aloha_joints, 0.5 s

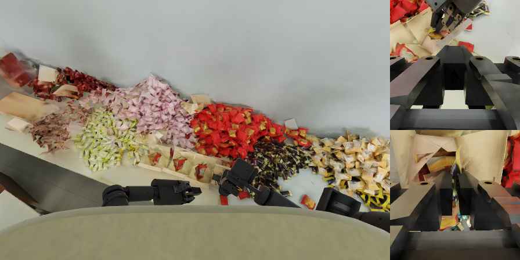R joints -71 90 36 -86 -12 86 -17, 467 -147 67, 48 -11 -87, 82 -30 48, 6. L joints -78 -90 145 -112 -7 58 21, 371 -15 153, 25 -72 -64, -94 -33 0, 0. Torso joints 268. Base. Camera 119 -1 865, 64 -1 -77, 0 -100 1
[-1.368, -1.568, 2.538, -1.957, -0.120, 1.006, 0.372, 0.00, -1.239, 1.578, 0.620, -1.501, -0.202, 1.499, -0.290, 0.07, 0.268, 0.000, 0.000, 0.000]

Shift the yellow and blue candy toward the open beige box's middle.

[-1.368, -1.568, 2.538, -1.957, -0.120, 1.006, 0.372, 0.00, -1.227, 1.614, 0.623, -1.459, -0.225, 1.525, -0.287, 0.23, 0.268, 0.000, 0.000, 0.001]
